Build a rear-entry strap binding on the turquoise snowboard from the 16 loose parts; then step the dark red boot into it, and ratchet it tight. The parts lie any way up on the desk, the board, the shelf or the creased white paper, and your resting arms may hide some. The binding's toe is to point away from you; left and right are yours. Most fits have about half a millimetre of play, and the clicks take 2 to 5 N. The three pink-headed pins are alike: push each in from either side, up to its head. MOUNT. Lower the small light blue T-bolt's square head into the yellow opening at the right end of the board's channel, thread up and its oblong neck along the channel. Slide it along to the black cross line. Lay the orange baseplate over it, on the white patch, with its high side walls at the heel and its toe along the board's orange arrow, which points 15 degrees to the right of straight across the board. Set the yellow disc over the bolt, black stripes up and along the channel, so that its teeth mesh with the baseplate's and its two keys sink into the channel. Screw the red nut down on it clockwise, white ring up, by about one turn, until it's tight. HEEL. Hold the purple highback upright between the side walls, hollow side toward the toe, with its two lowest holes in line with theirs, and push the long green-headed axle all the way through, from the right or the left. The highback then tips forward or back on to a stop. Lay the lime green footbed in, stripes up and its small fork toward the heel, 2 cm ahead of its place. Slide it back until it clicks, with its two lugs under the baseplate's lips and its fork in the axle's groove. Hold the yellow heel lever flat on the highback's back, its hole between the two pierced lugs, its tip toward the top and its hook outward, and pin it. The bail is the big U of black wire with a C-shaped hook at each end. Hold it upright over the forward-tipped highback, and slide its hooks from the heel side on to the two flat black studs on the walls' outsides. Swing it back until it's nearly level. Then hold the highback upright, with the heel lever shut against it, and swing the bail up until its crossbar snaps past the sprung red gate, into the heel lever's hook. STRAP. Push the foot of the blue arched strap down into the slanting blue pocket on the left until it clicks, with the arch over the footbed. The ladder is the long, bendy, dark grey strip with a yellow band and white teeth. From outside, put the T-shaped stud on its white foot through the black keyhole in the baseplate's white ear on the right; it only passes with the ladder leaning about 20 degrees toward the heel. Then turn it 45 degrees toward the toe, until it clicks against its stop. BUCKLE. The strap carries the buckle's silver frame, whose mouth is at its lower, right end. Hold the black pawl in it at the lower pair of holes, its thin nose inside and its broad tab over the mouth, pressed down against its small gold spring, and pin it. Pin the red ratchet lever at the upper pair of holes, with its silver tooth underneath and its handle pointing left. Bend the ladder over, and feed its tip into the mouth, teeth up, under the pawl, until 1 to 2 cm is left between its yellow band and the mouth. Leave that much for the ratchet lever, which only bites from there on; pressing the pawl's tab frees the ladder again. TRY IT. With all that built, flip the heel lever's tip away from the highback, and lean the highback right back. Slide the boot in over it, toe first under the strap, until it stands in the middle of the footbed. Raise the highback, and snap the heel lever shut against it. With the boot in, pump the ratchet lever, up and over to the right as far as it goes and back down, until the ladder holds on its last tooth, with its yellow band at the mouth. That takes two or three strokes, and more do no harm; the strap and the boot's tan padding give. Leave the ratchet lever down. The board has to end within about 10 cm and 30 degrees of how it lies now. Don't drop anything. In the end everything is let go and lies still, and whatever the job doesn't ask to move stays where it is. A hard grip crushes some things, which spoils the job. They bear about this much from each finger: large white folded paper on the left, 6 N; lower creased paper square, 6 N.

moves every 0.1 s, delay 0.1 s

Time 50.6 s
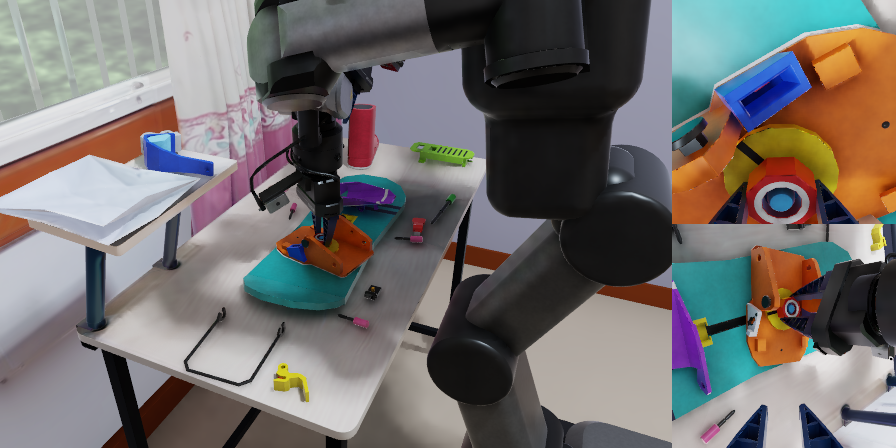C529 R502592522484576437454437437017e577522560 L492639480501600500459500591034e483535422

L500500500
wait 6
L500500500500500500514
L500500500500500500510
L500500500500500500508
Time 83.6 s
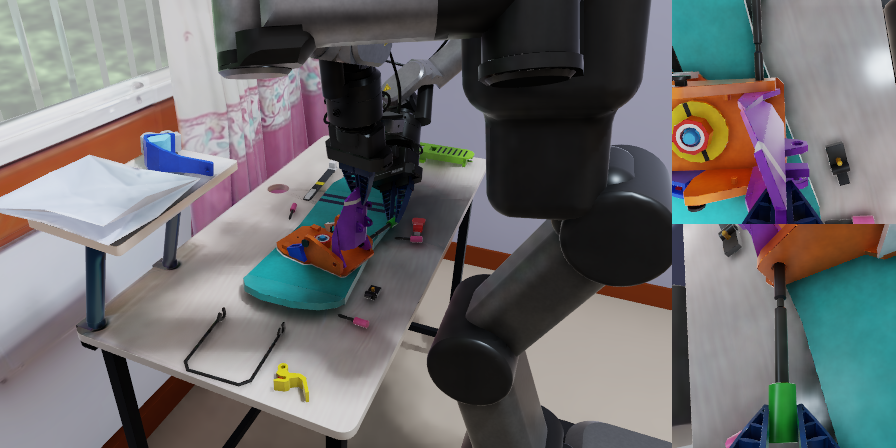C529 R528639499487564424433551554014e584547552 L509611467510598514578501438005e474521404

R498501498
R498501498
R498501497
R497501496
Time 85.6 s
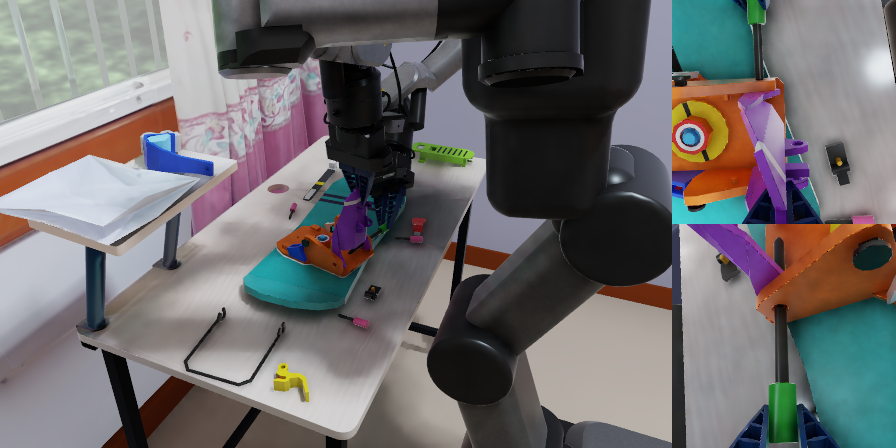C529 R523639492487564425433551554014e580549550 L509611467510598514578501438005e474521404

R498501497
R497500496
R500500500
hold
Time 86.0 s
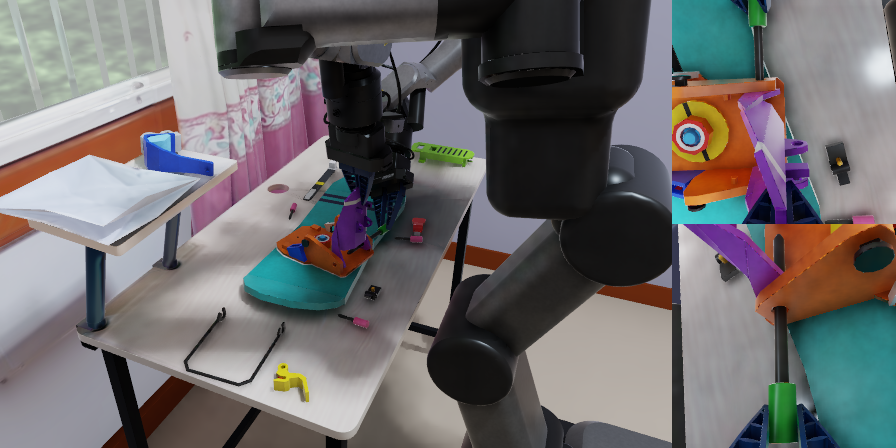C529 R523639492488565425433551554014e579549550 L509611467510598514578501438005e474521404

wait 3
R498500498
R497500496
R496500495500500499490
R500500500
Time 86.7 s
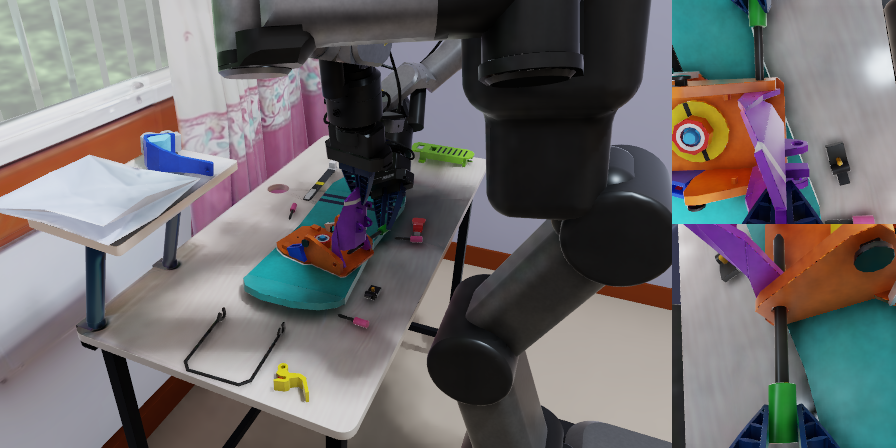C529 R523640492488565425433551555014e580549550 L509611467510598514578501438005e474521404

R500500500
hold
hold
hold
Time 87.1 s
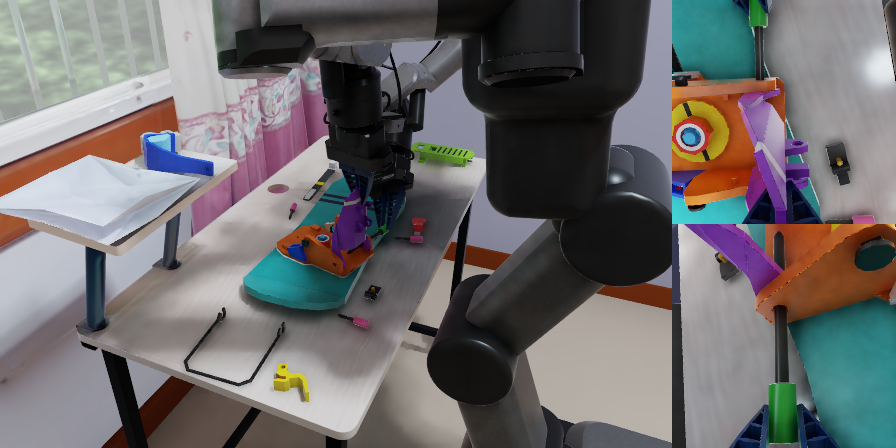C529 R523640492488565425433551554014e579549550 L509611467510598514578501438005e474521404

R499499500501499499490
R498498500503499498490
R498499500502499499490
R500500500
R501500501
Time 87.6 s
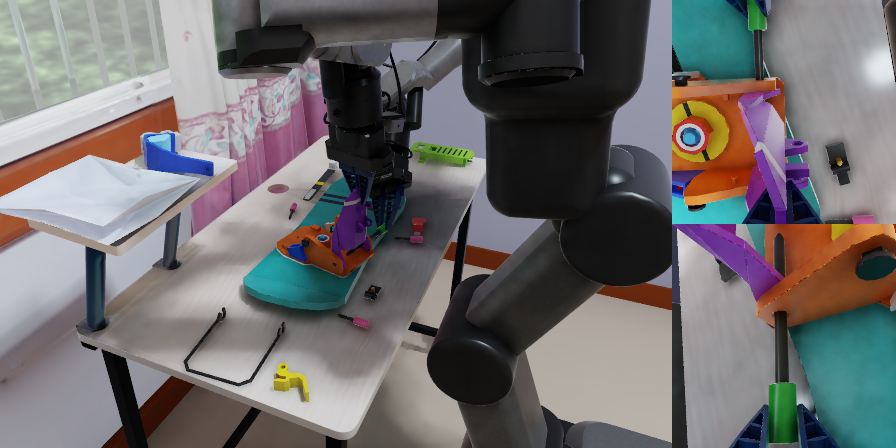C529 R522639492490566426434551555015e578548551 L509611467510598514578501438005e474521404

hold
R501500502
R500500502
hold
R500501501
hold
R501501501
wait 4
R499500499
R498500497
R497500496
R497500496
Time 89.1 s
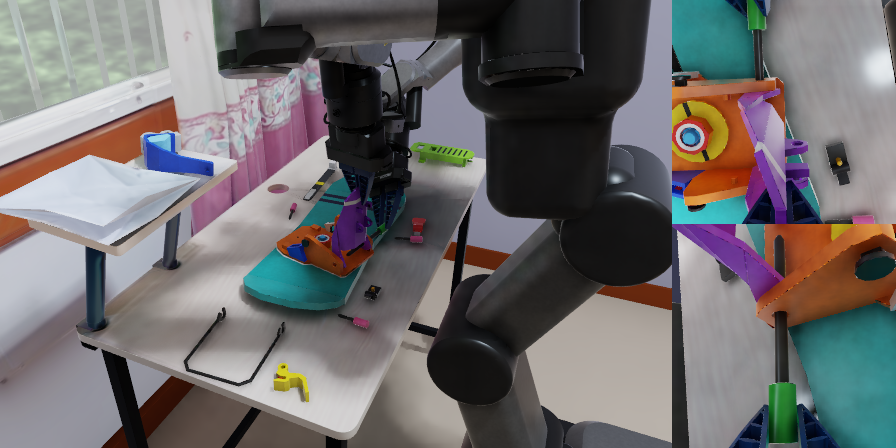C529 R522639492490566426434552555015e578548551 L509611467510598514578501438005e474521404

R497500496
R496500495
R496500495
R496500495
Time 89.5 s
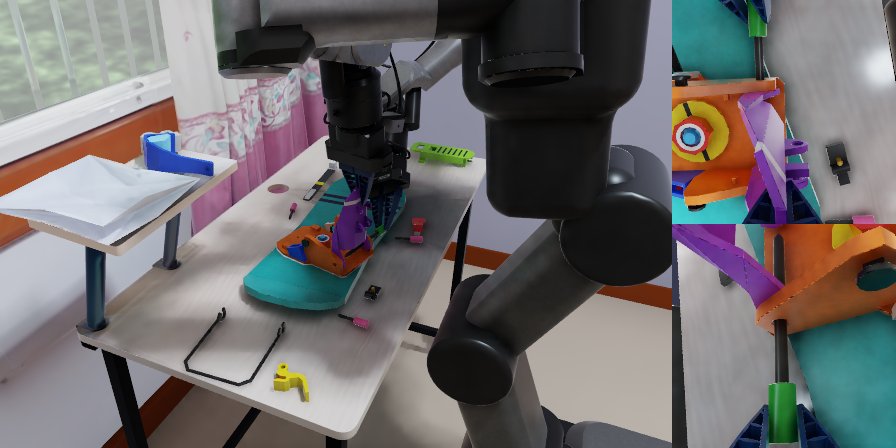C529 R522639491490566426434552555014e577548550 L509611467510598514578501438005e474521404

R496499495
R495499494
R493499493
R500500500500500500490
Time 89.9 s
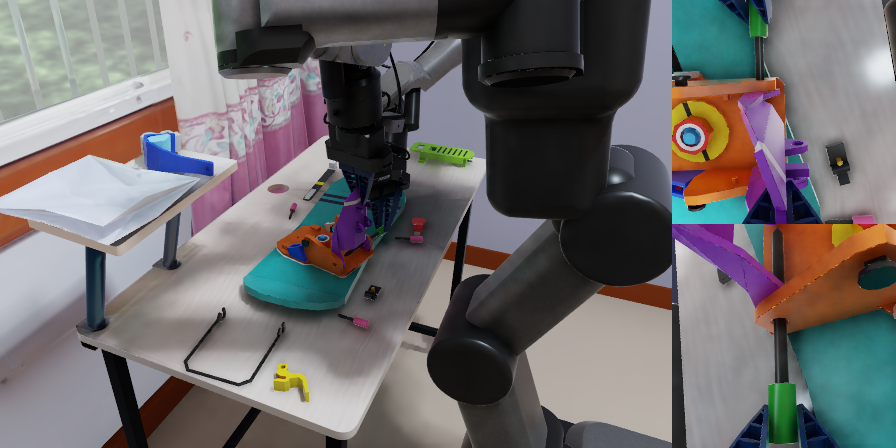C529 R522640490491567426434552555015e576548550 L509611467510598514578501438005e474521404

R500500500
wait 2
R498499497
R497499496
R496499495501500500490
R496499495
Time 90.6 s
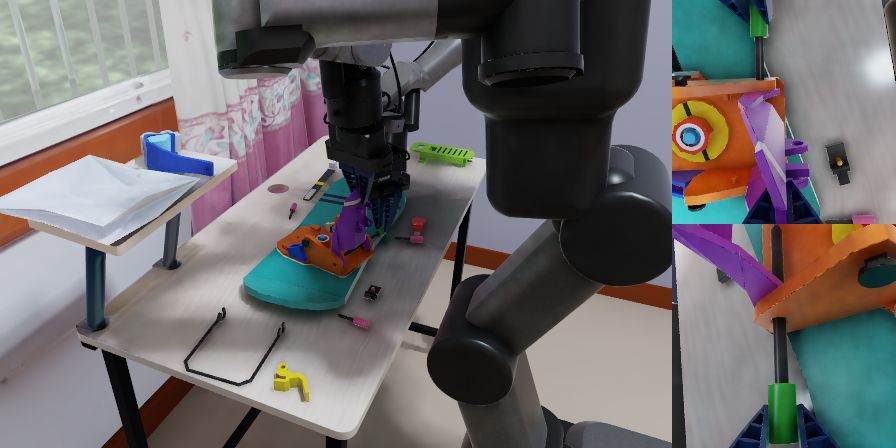C529 R522640490492568427435552555015e576548550 L509611467510598514578501438005e474521404

R500500500500500500490
hold
hold
hold
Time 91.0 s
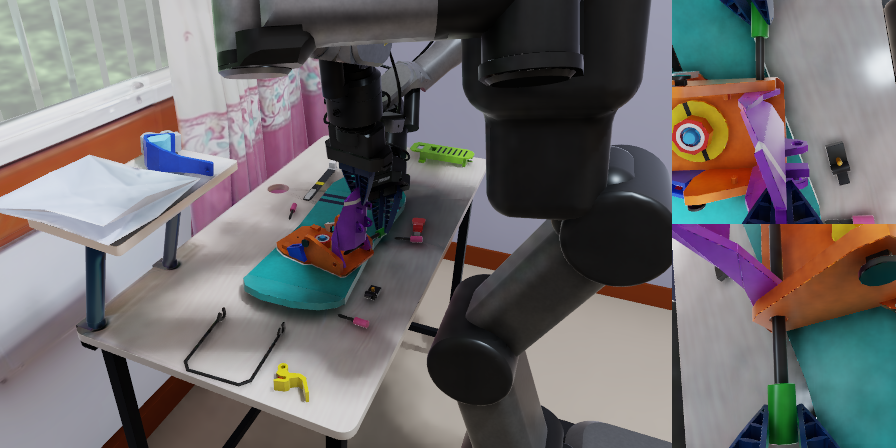C529 R522640490492568427435552555015e576548550 L509611467510598514578501438005e474521404

hold
R499498499503498498490
R498496499505497496490
R498496500504497499490
R499497500
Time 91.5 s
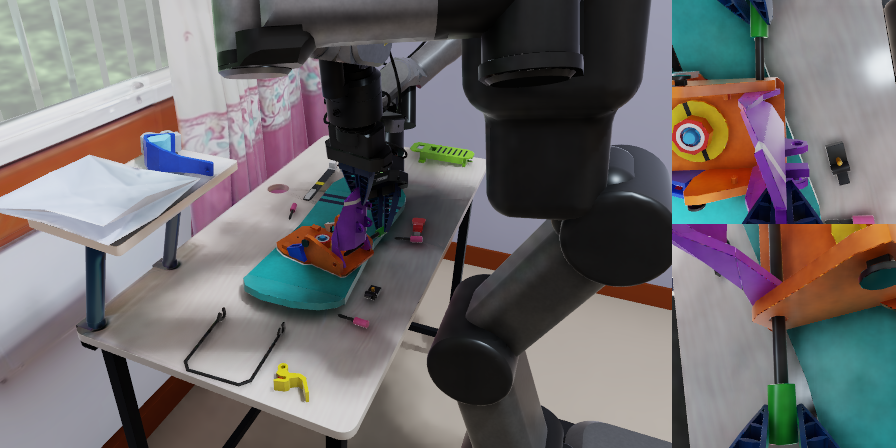C529 R522640490496571430436552556015e573547551 L509611467510598514578501438005e474521404

R499498499
R499499499
R499500499
R499500499
hold
R500500499
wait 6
R498500498
R497500496
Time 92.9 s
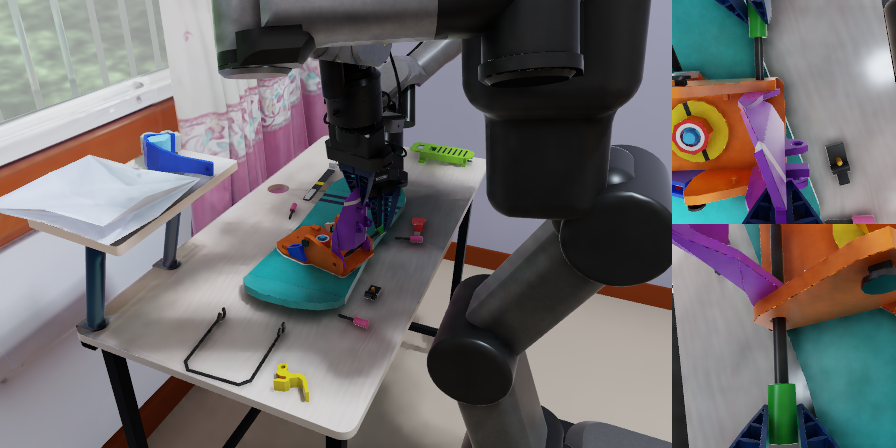C529 R522639490496572431435551556014e573546551 L509611467510598514578501438005e474521404

R496500496
R498500498
R498500497
R498500497
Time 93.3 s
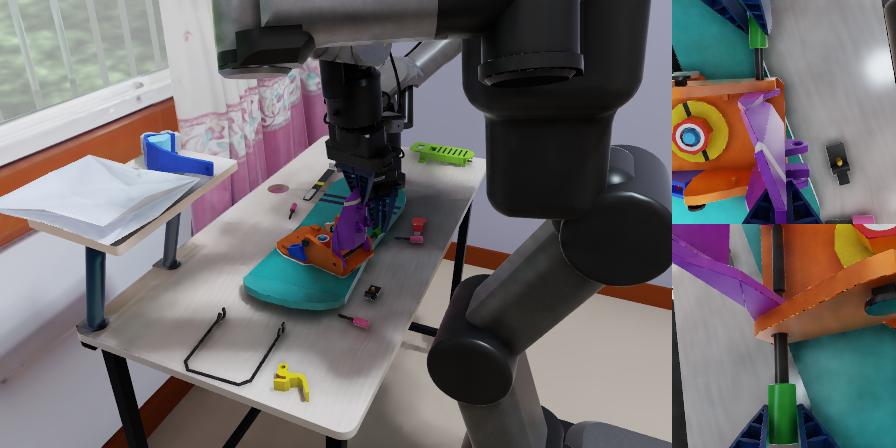C529 R520639488496572430435551556014e572546550 L509611467510598514578501438005e474521404

R498500497
R498500497
R497500497
R497500497
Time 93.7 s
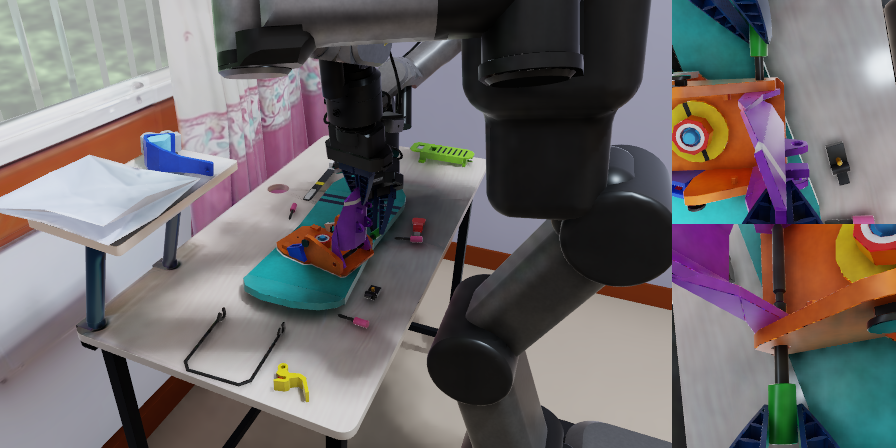C529 R519639487496572430435551556014e571547550 L509611467510598514578501438005e474521404

R498500497
R498500497
R498500497
R497500497
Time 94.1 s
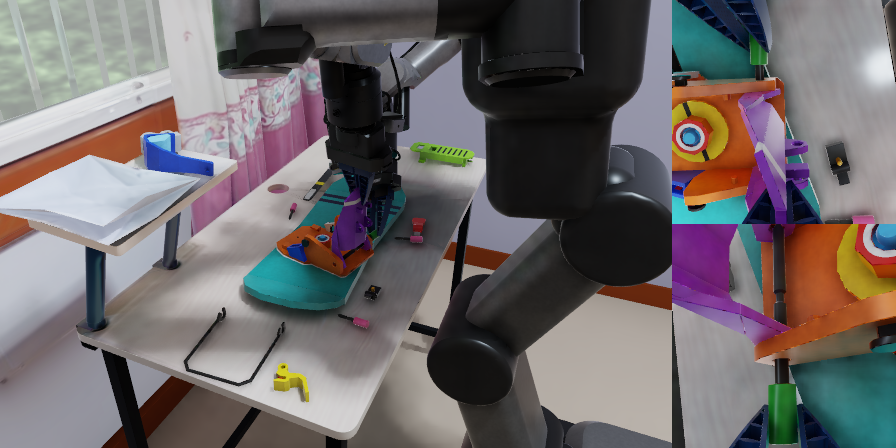C529 R518639486496572430435551556014e570547549 L509611467510598514578501438005e474521404

R497500496
R496500496
R496500496
R496499495
